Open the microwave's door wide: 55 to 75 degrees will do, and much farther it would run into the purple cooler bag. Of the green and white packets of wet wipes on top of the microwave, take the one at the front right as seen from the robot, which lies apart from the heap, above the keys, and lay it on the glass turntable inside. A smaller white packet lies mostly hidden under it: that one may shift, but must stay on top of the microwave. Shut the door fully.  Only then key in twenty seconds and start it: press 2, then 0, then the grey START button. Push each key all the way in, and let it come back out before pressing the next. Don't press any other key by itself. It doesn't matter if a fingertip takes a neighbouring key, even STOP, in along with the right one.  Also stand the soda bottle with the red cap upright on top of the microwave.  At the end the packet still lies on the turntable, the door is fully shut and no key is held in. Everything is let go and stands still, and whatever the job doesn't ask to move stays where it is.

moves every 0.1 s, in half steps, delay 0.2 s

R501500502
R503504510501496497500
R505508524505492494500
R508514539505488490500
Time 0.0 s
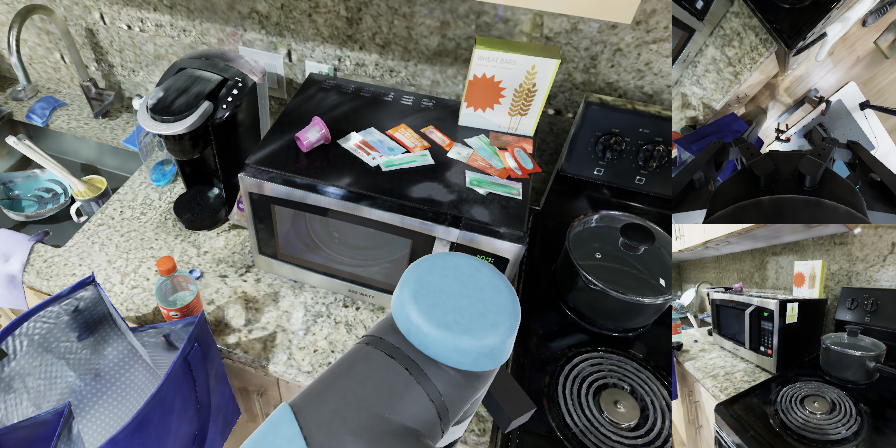C548 R516640291497600498545499411085

R510522558508482485500
R511528576511478482500
R508532594514472477500
R502536608517468474500
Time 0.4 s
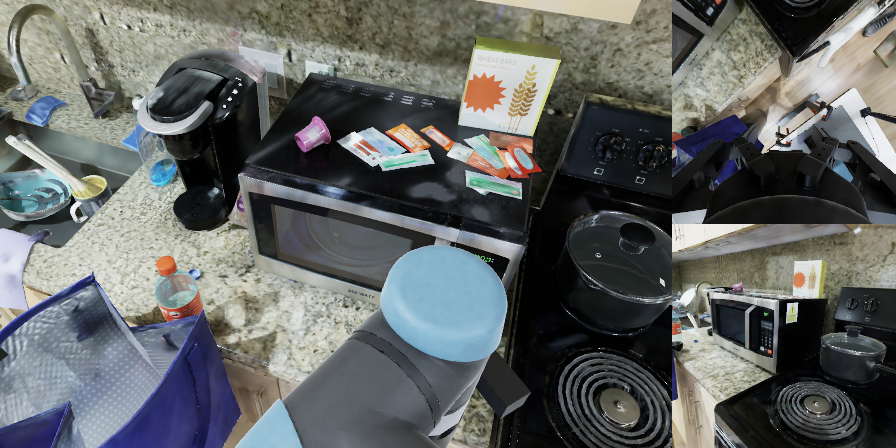C548 R517641296502600501550500413085

R494538623521464473500
R481538636524460470500
R467540644528458468500
R450538650530456468500
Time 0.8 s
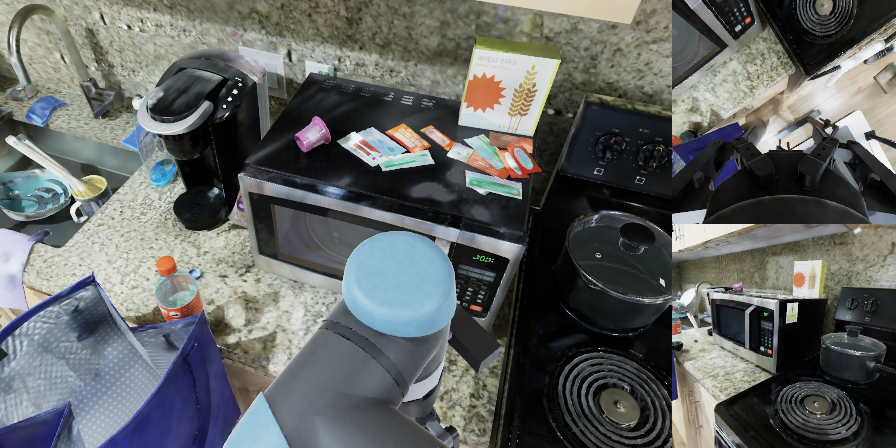C548 R518644309513599510561500421085

R432536653534454467500
R413534653535454466500
R393532648538454467500
R376528639541454469500
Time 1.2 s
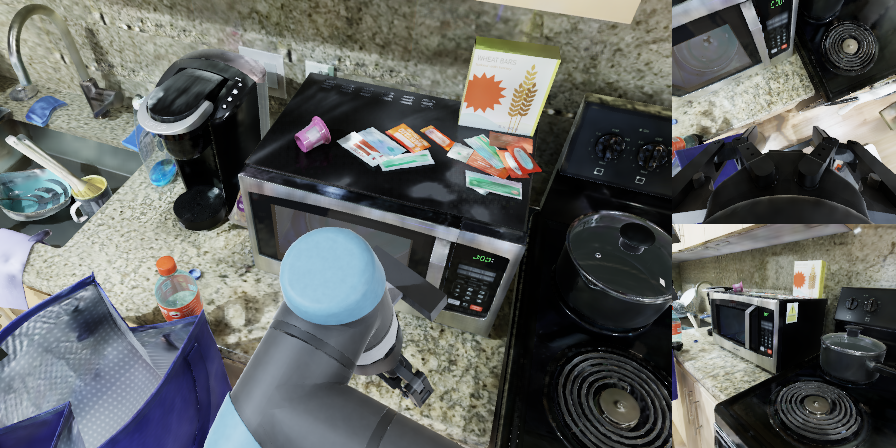C548 R512648328523594526575500433085

R358524628543454470500
R345520613544454472500
R333516596544454474500
R325514577545456476500
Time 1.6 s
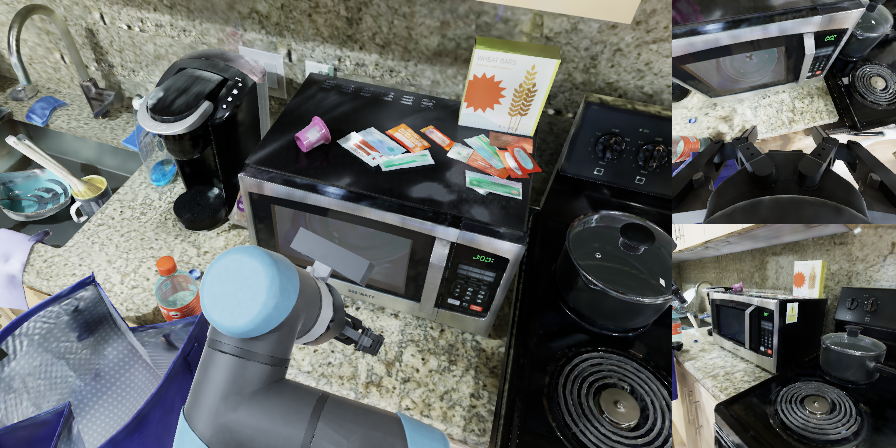C548 R498651345528583547586500449085

R320510560544458480500
R320508541545460482500
R323504524541462485500
R328502507540466488500
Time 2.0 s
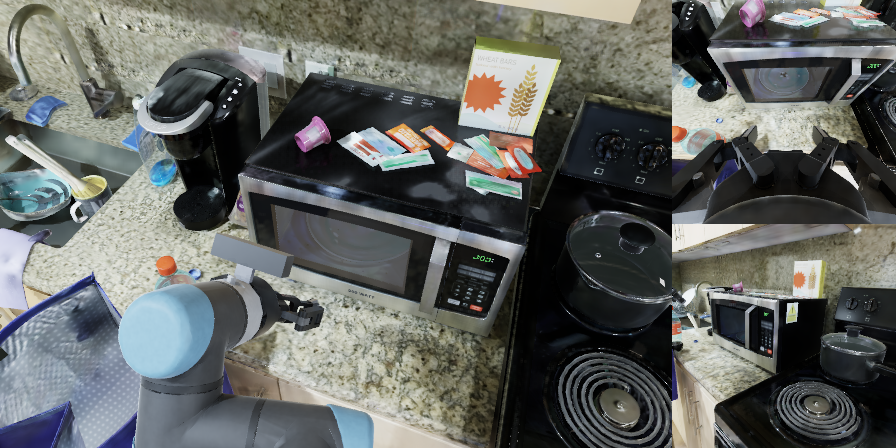C548 R477651355525570567594499465085

R339502494539468490500
R352500483536472493500
R369500476532474494500
R387500472529478497500
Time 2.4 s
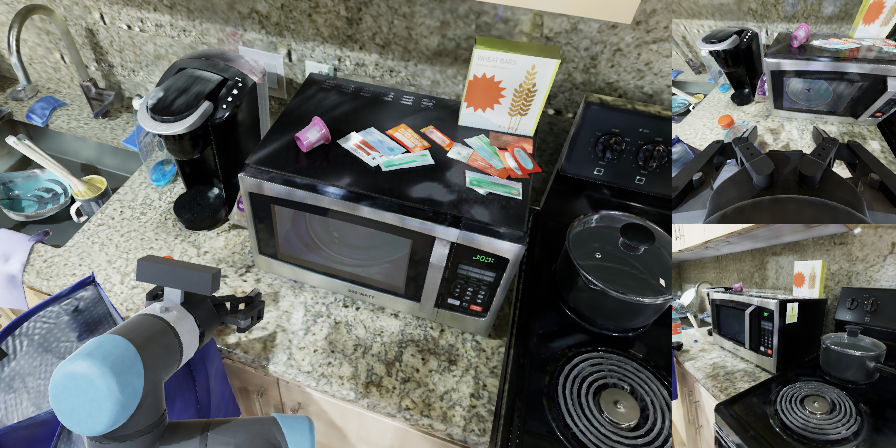C548 R457650356518555581598499479085

R405502471522482497500
R425502473518486498500
R445504479512490498500
R466506485506492500500
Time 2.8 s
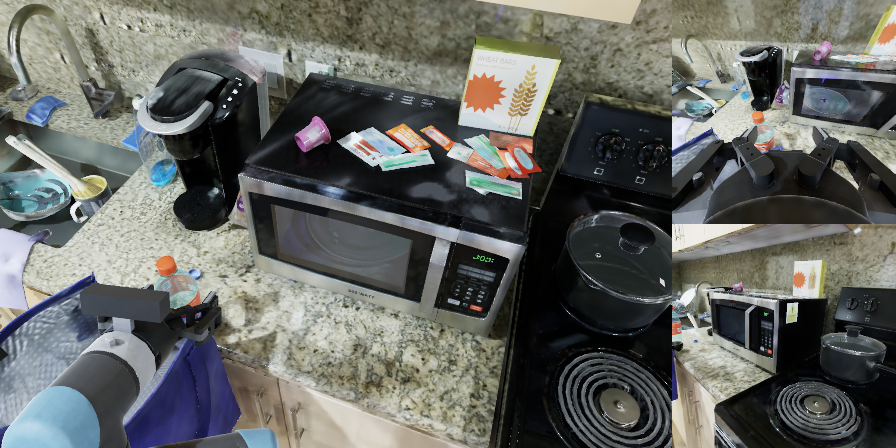C548 R443650353511545589599500488085

R481506491
R490508495
R494508495
R497508497
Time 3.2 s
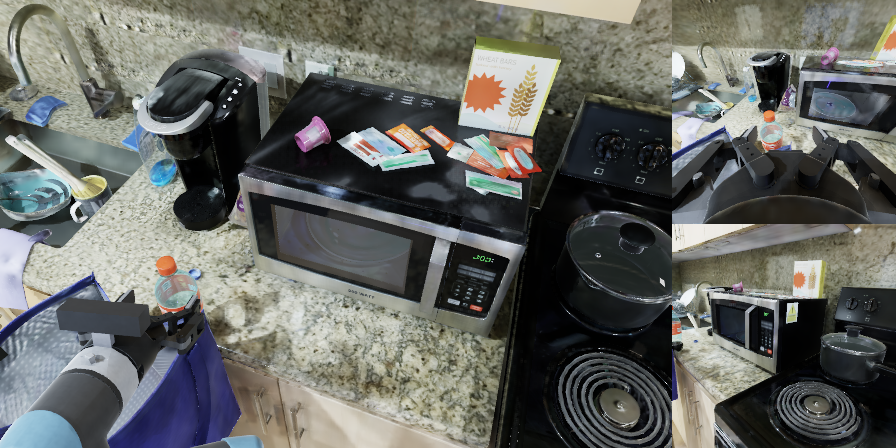C548 R440649352508542590600501490085

R497508499
R499506498
hold
hold
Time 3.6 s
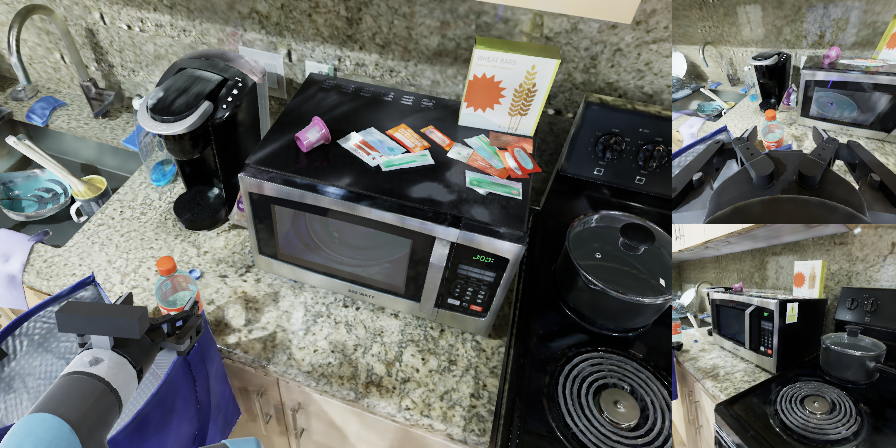C548 R439650351508542590600500491085

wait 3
R493506517500496500500
R480522557500484500500
R464544607500470500500
R454564648500456500500
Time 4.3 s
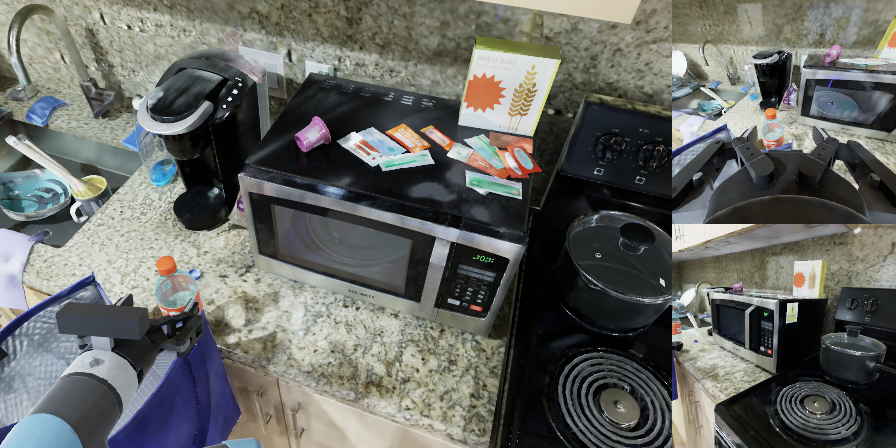C548 R439651352507543590600500492085

R454574661502450499500
R464568641502456499500
R478548599502468499500
R490530562502480499500
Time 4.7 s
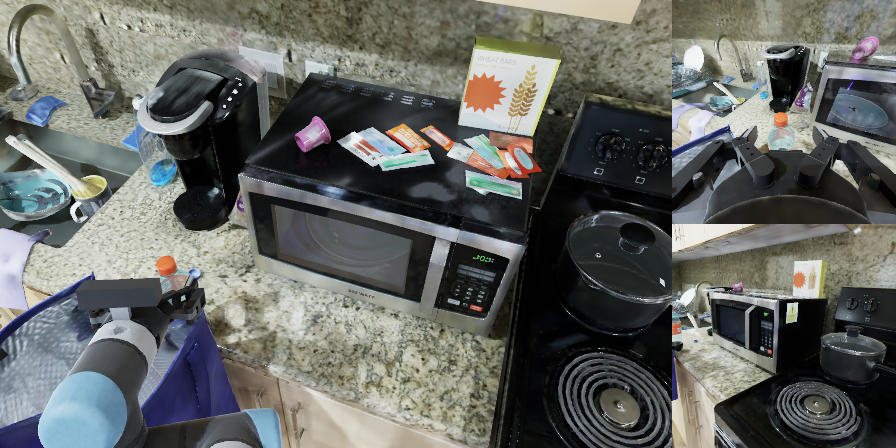C548 R433659369491543590599500510085

R496514533502490499500
R499504517
R501500510
R502498506
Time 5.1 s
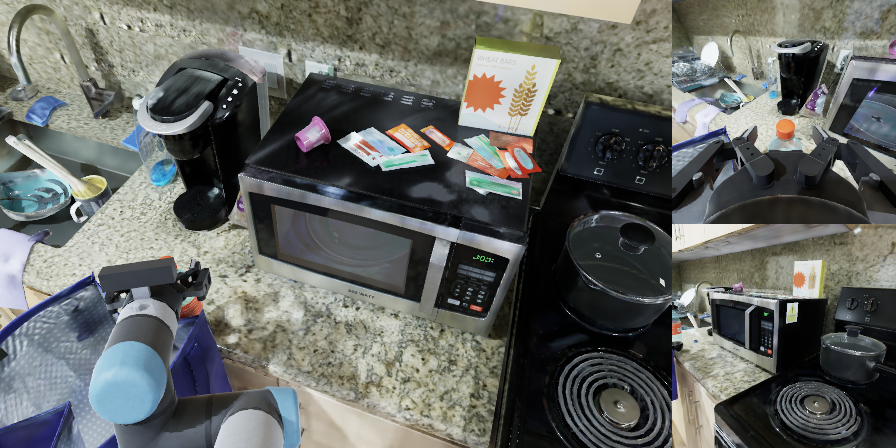C548 R431663376484543589598500518085

R501498504
hold
hold
hold
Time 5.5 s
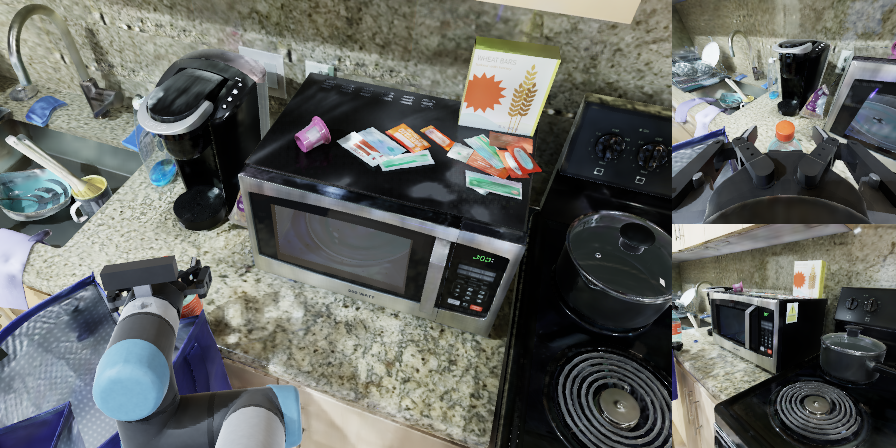C548 R431663377483542589598500519085

hold
R500500500500500500460
R500500500500500500460
R500500500500500500460
hold
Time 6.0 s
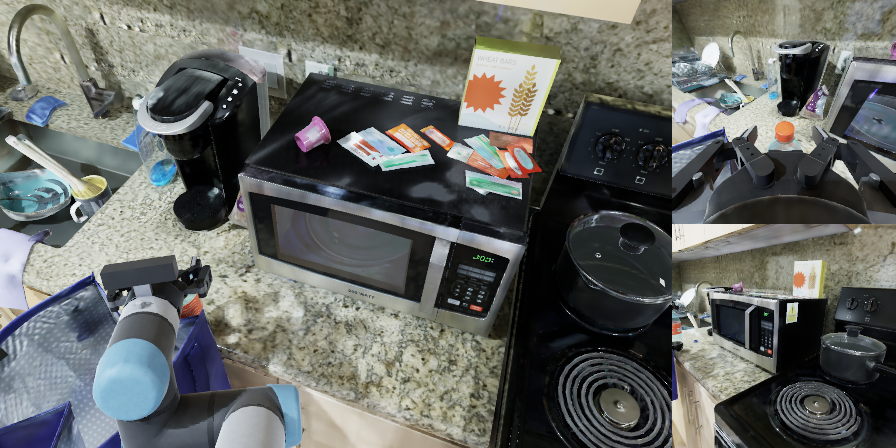C548 R431663377483542589598500518085

R500500500500500500460
R500500500500500500460
R500500500500500500460
R500500500500500500460
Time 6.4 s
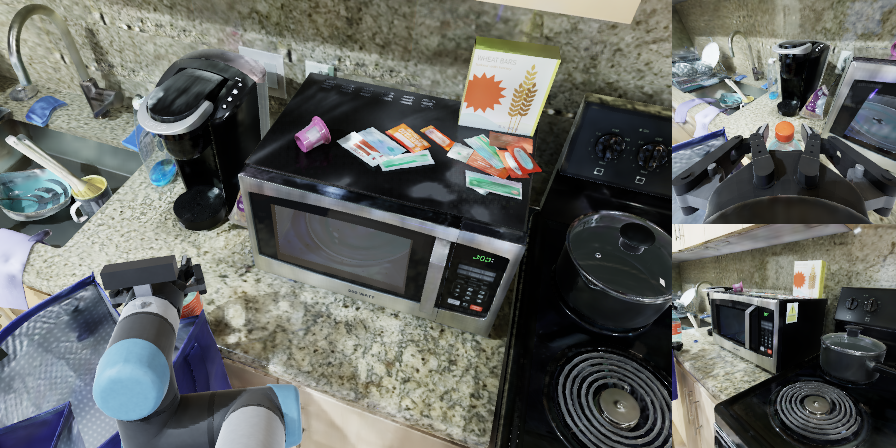C548 R431663377483542589598500518045

R500500500500500500460
R500500500500500500468
R500500500500500500473
R500500500500500500473
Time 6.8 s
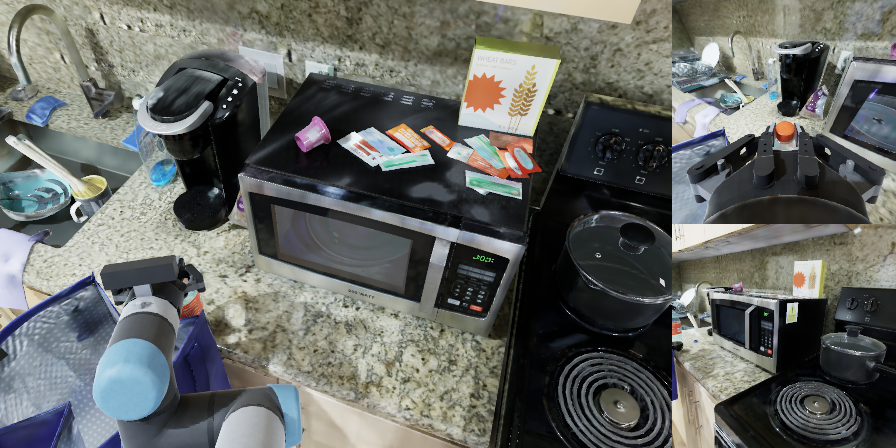C548 R431663377483542589598500518027

R500500500500500500473
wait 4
R504476499
R506452500
R520410502500506500490
R533372506500508500490
R549344508500514500490
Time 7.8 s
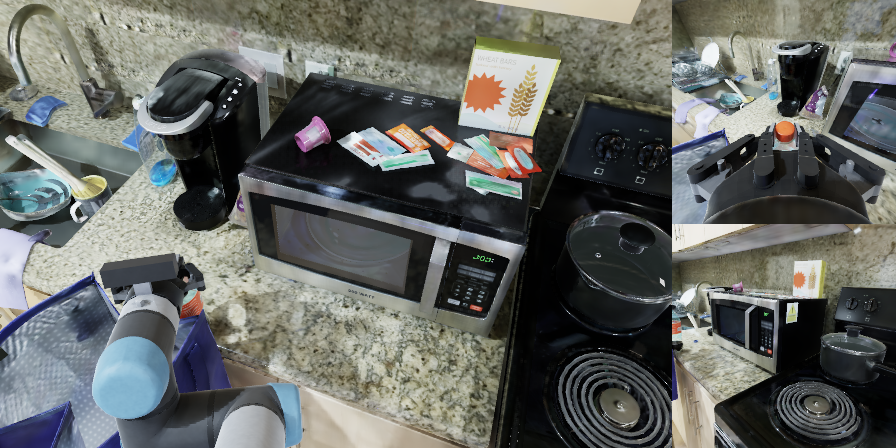C548 R432660377484543589598500518027

R562324510501516502490
R550360507501514502490
R555354508501514502490
R559348507500516500490
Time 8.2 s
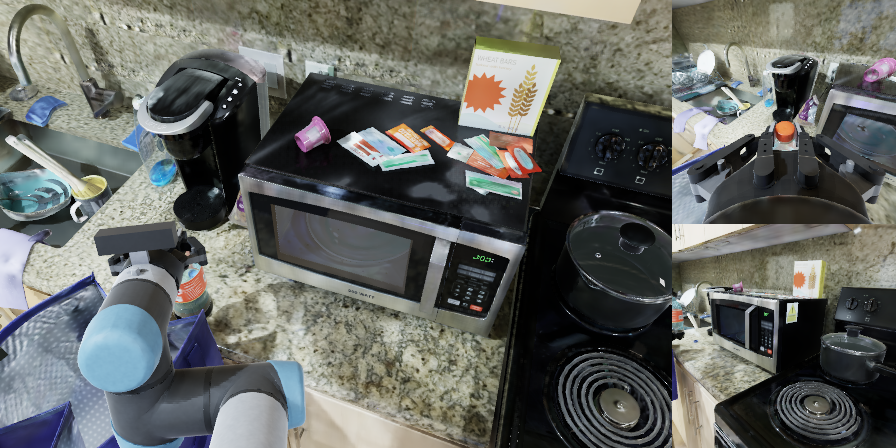C548 R438642378488543590599500513027

R566334509502516499490
R554364506502514499490
R556356506502514499490
R559352509500514500490
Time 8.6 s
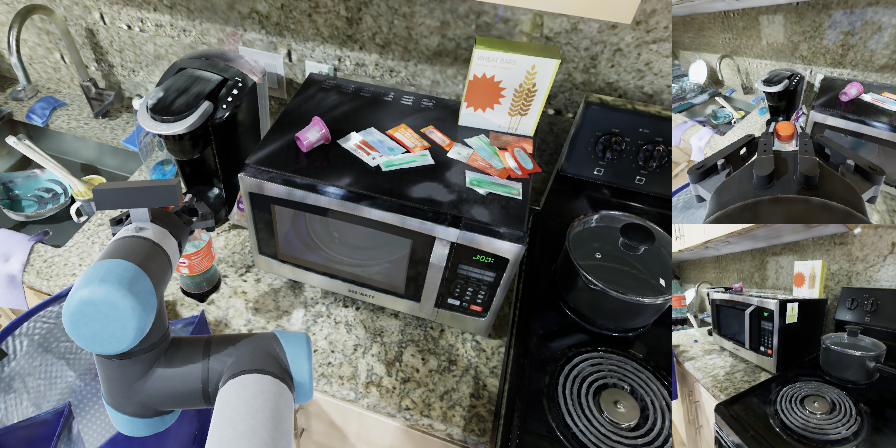C548 R444625380494543590600500507027

R567336513500516500490
R554368511500514500490
R561370527500512500490
R566374542503510501490
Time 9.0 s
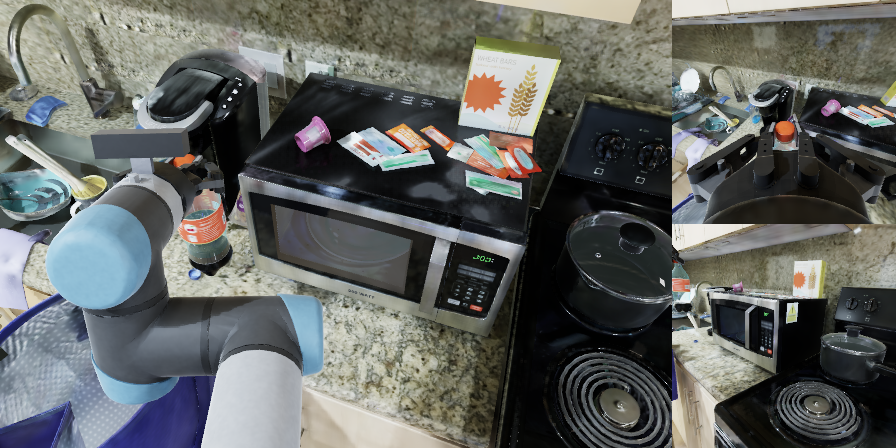C548 R451608382499543590600500501027

R576376569503506501490
R582382590
R573402586
R562424577
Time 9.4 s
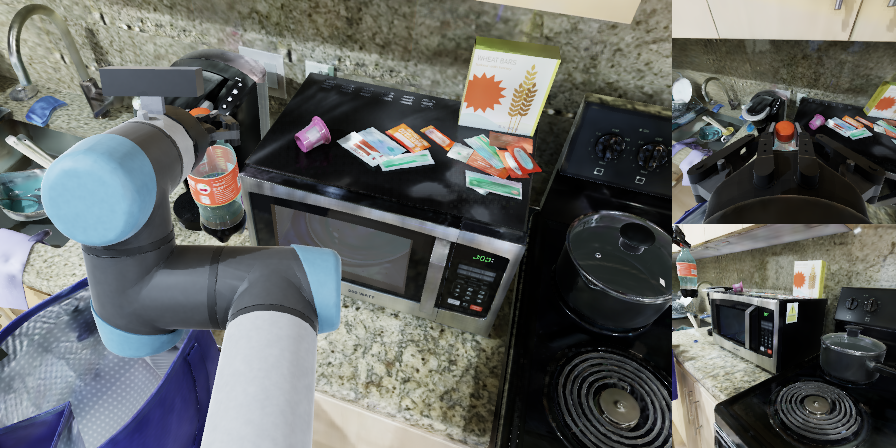C548 R459594388503542591600500497027

R542450554
R525470534
R514484517
R507492508
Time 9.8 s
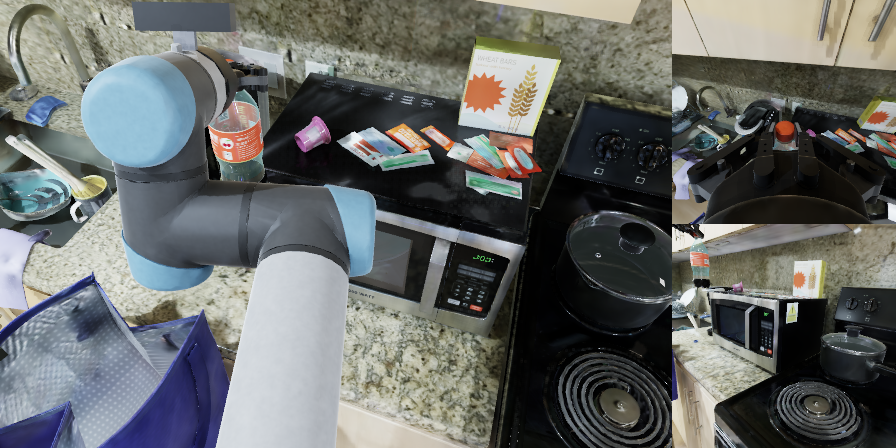C548 R466585396503542591600500497027

R503496503
hold
hold
hold
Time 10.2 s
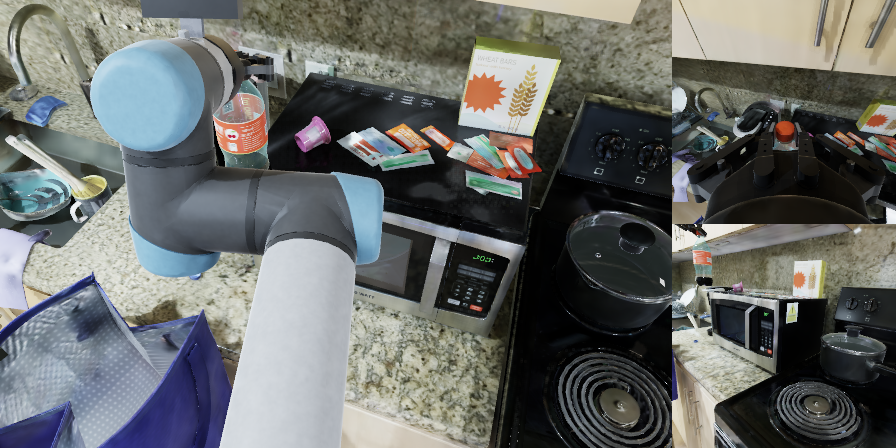C548 R467584397503542591600500497027

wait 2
R502502506
R502504512
R505504524
R506504532
R508504539
R509504541
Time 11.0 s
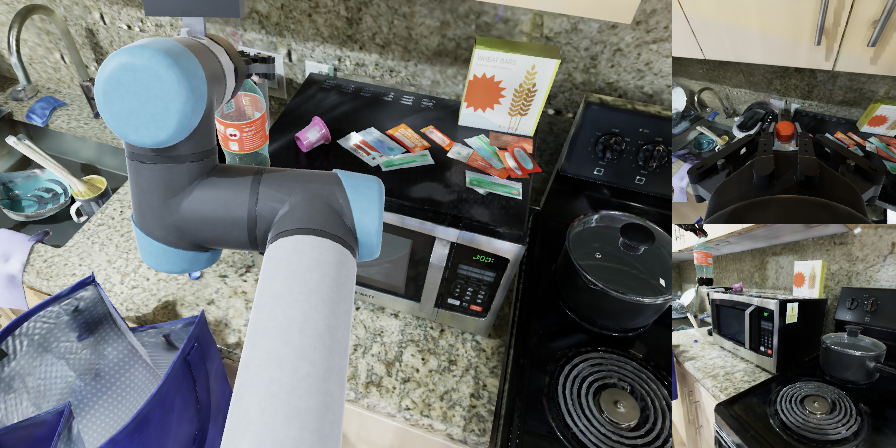C548 R467584399503542591600500497027

R511504543
R512504545
R512504545
R510504545
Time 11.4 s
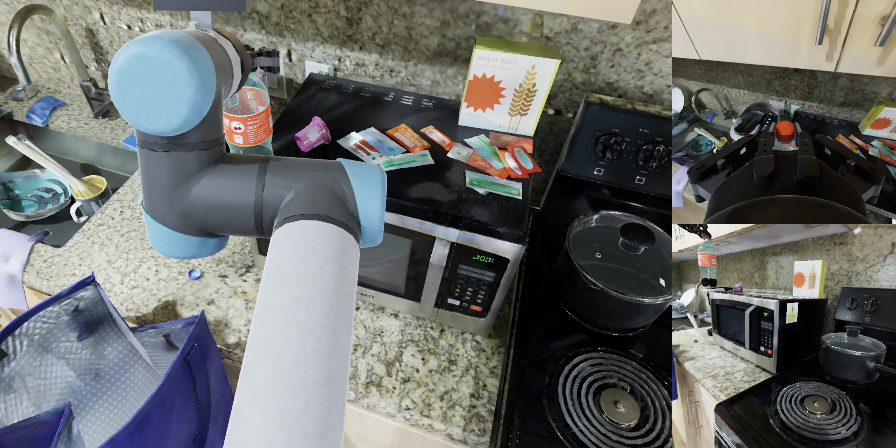C548 R469585404503542591600500497027

R510504545
R510504545
R510506545
R512506545
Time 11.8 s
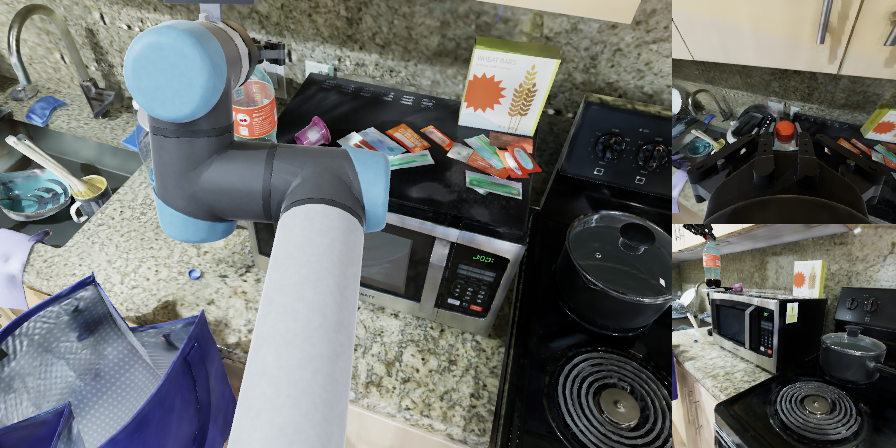C548 R470586409503542591600500497027

R512506545
R512506545
R509506543
R509506543
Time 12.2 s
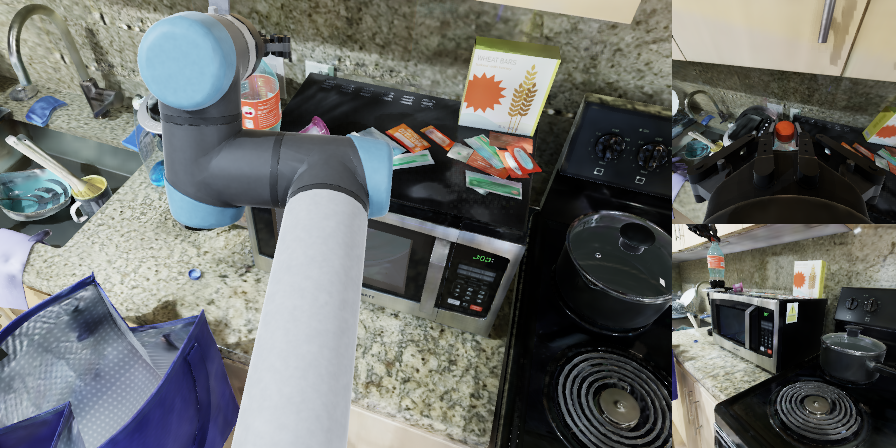C548 R471586415503542591600500497027

R509508535
R507512529
R506514519
R504514511
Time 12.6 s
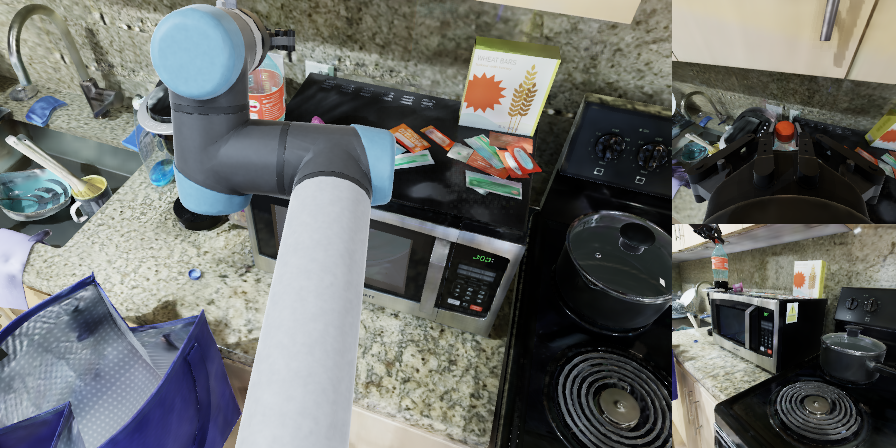C548 R472587419503542591600500497027

R502512506
R501508504
R501508502
R501506502
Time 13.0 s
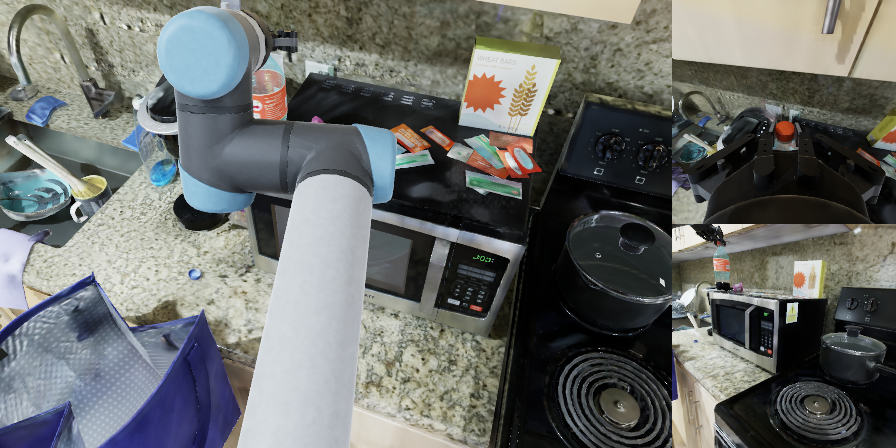C548 R472588420503542591600500497027

R501506502500500500524
R501504502500500500524
R501504502500500500524
R501504502500500500524
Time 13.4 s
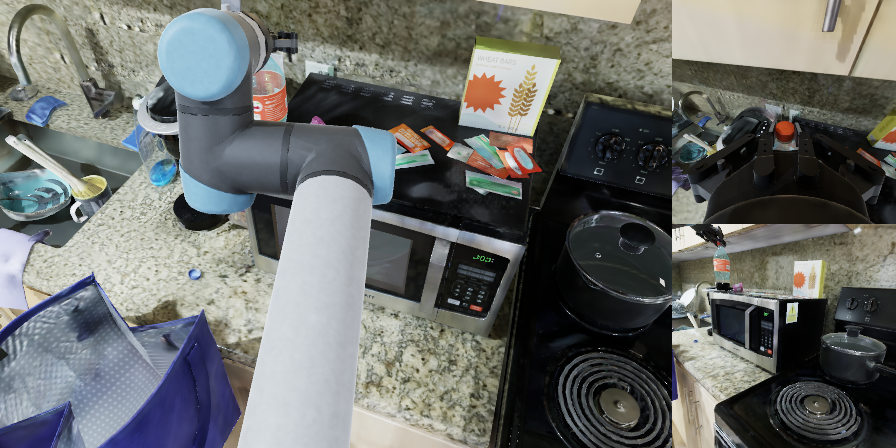C548 R472589421503542591600500497027

R501502502500500500524
R500502500500500500511
hold
hold
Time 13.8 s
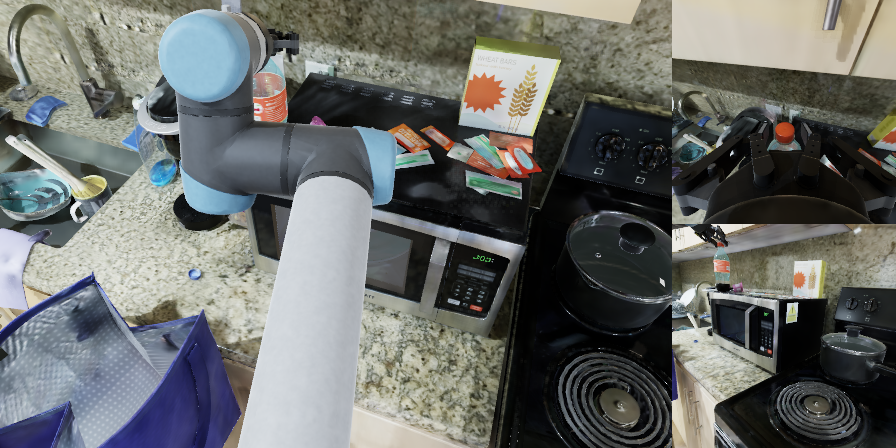C548 R472589421503542591600500497051

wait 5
R499482475
R499466450
R510442417500498500500
R521424391500496500500
R541410376500490500494
R560402370500484500494
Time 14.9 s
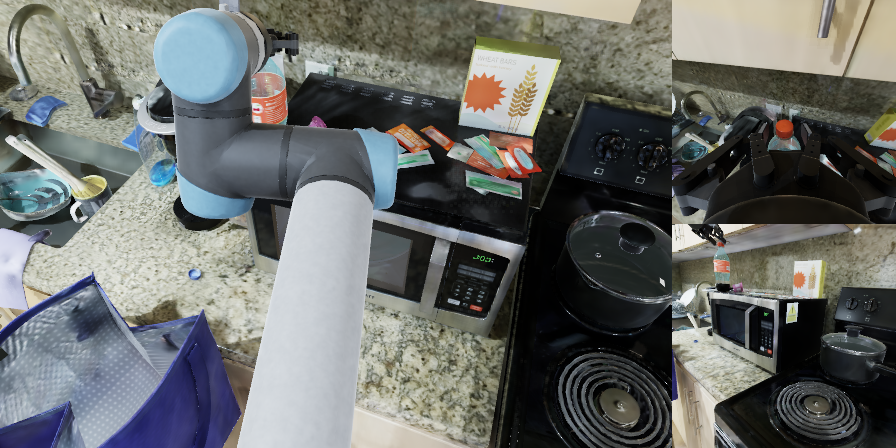C548 R473585415502542591600500497052

R573400371500482500490
R559422400500484500490
R563424401500484500493
R552436419500486500494
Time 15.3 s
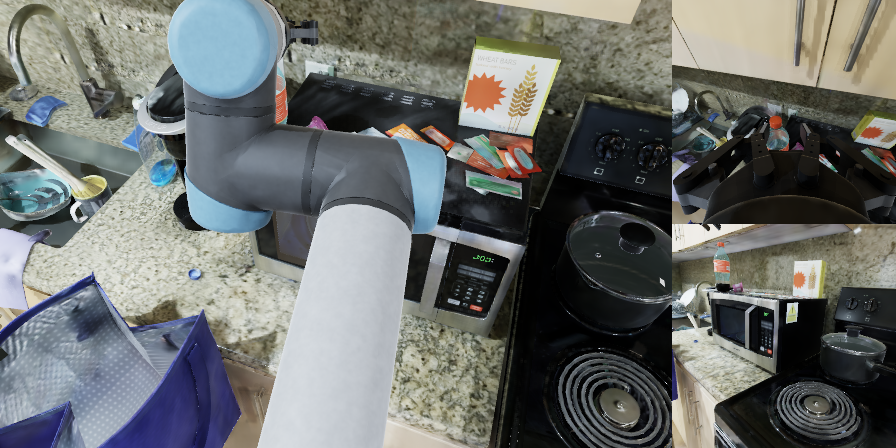C548 R480574400497542590600500504046

R549444428500488500500
R534458448500490500500
R520472464
R510482478
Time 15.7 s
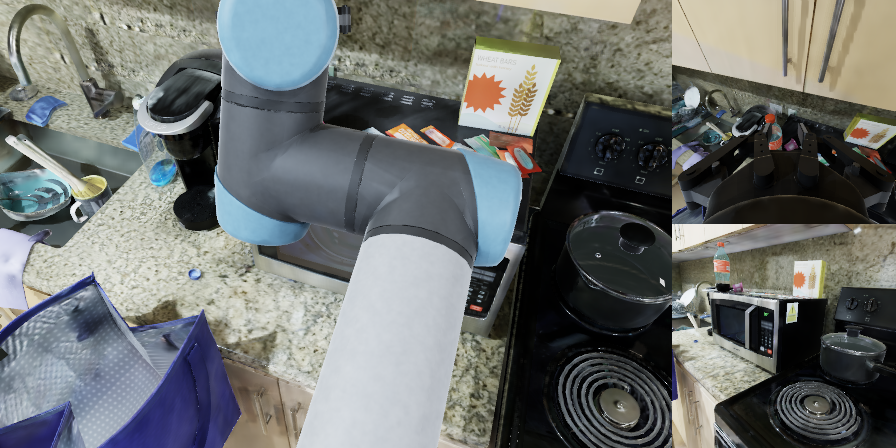C548 R487567391492543590600500509041

R504488486
R501492491
R500494494
R499494496
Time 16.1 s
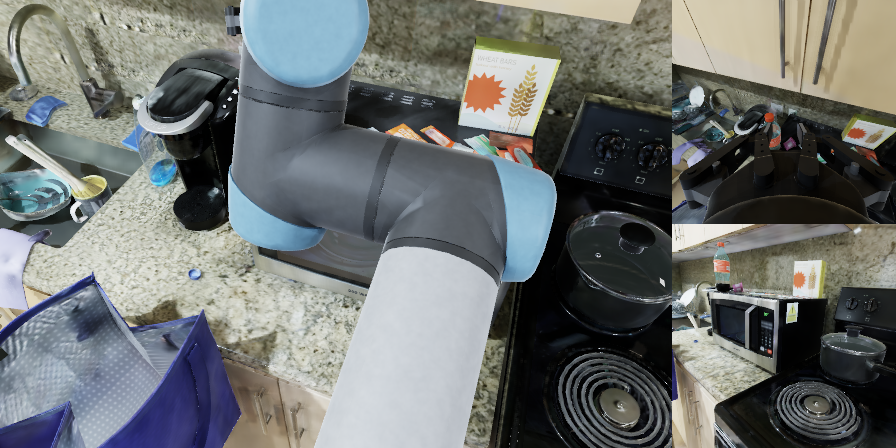C548 R488566389490543590599500511040

R499496498
hold
hold
hold
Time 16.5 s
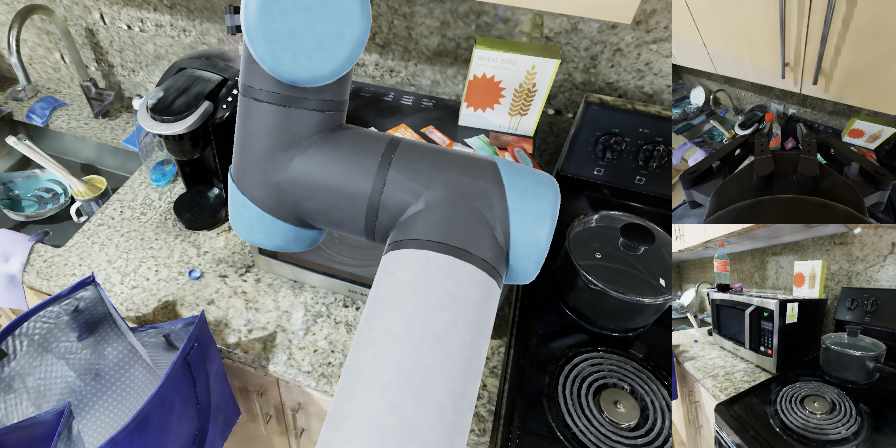C548 R488566388490543590599500511040

R503506501
R515522502496498495500
R532548503491496492500
R556582504484492488500
R576616502479486486500
R597648497472482484500
R613676488469476482500
R627698477468472485500
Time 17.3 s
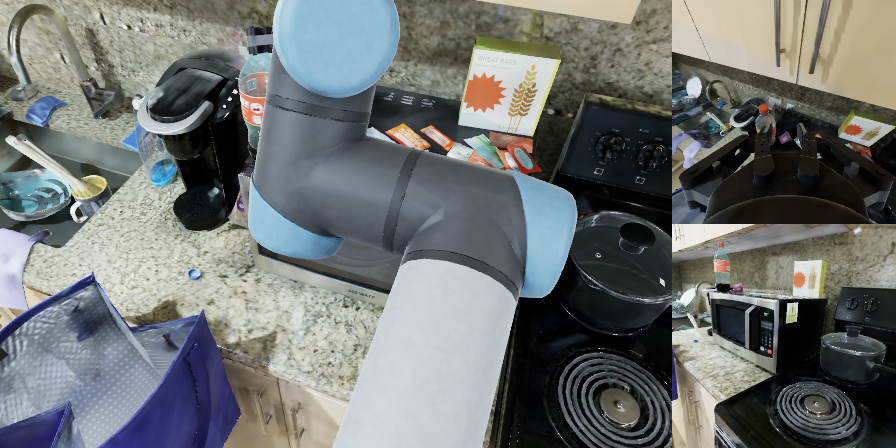C548 R495575388489549587599496515040

R637714464467468487500
R608670469474476491500
R608674458475474495500
R609678447479472500500
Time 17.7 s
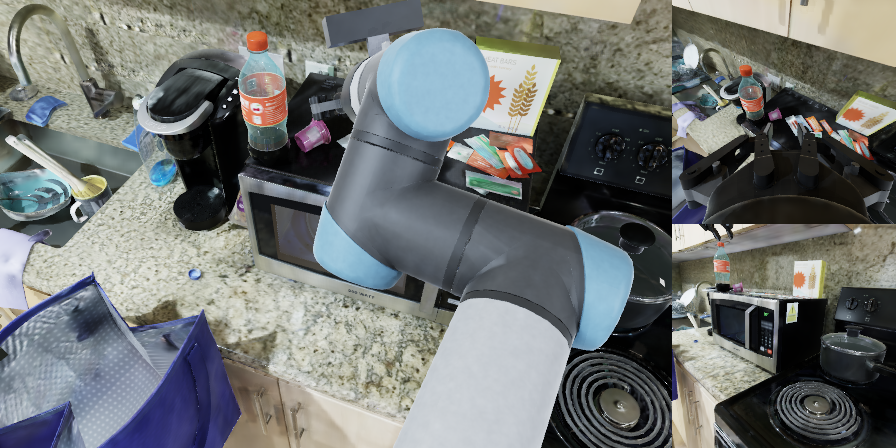C548 R510597385483561578596491527040

R615690433482468503500
R617696418485466507500
R614692408491466511500
R606682402498468513500
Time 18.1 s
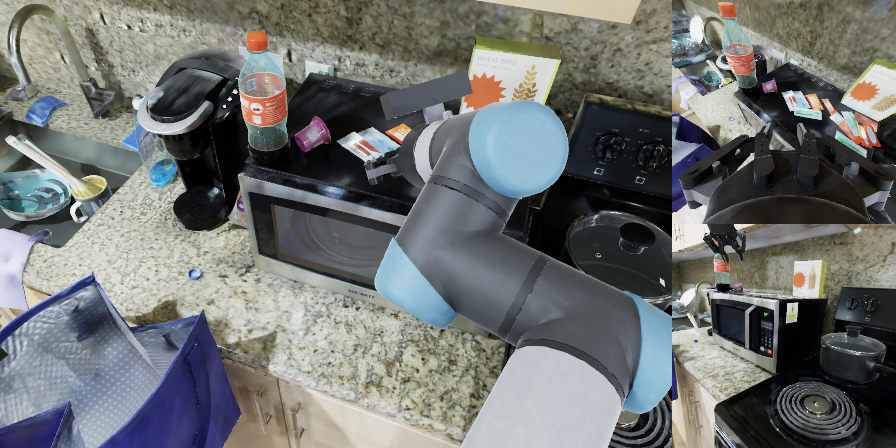C548 R523618379475567570592493539040

R595668401503472516500
R583650403507476517500
R572632409511480515500
R561612418513484515500
